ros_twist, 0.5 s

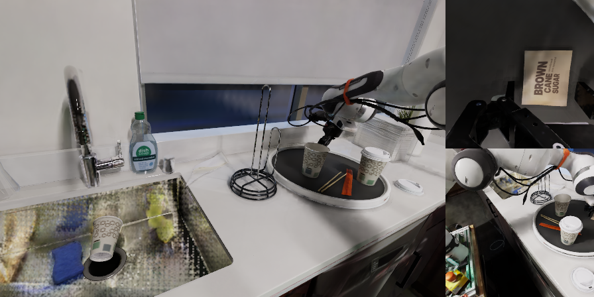R 798 -209 35, 23 14 -96, 49 -87 -1, 66. Camera 112 534 421, 85 -34 -40, -34 -94 7

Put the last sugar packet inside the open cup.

twist: {linear: {x: -0.001, y: 0.000, z: -0.006}, angular: {x: 0.00, y: 0.00, z: 0.01}}
gripper: {position: 0.034}
